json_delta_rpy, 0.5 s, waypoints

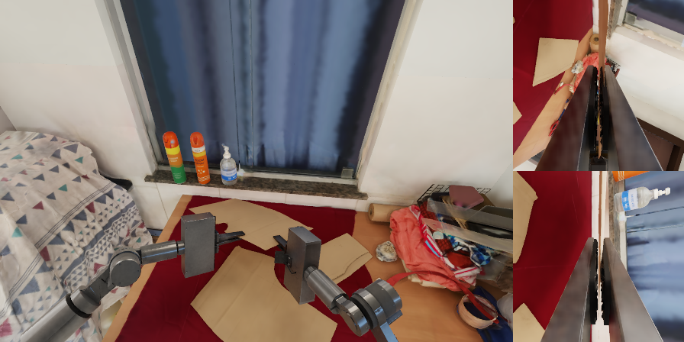R 516 -63 211, 85 37 -38, 44 -6 90, 1. L 532 54 211, 43 -87 -26, 43 -6 90, 1. Base. Camera 55 -2 829, 79 0 -61, 0 -100 -1

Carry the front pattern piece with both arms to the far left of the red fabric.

{"right": {"position": {"x": 124.2, "y": 66.0, "z": -14.6}, "rotation": {"roll": -2.0, "pitch": 2.3, "yaw": 27.2}, "grip": 0.00}, "left": {"position": {"x": 68.8, "y": 61.2, "z": -19.3}, "rotation": {"roll": -1.8, "pitch": 2.3, "yaw": 27.4}, "grip": 0.00}, "base": {"forward": -0.2, "left": -0.1, "turn_left": 0.0}}
